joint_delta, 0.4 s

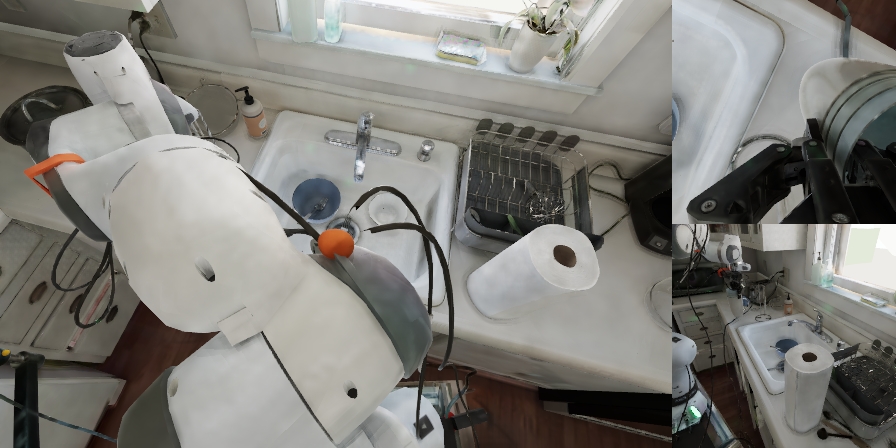R joints 25 8 9 -105 3 117 25, 501 359 216, 1 9 -100, -15 98 9, 10. Camera 103 36 809, 45 -3 -89, -4 -100 1

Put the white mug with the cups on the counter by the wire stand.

R537587514614484463578490
